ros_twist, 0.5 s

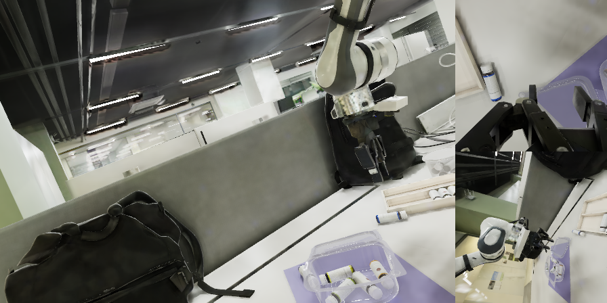R 534 -45 171, -4 6 -100, -31 95 7, 41. Camera 51 592 415, 88 -47 -6, -46 -81 -37

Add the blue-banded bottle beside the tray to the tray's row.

twist: {linear: {x: 0.085, y: -0.055, z: -0.059}, angular: {x: -0.03, y: -0.02, z: 0.17}}
gripper: {position: 0.042}
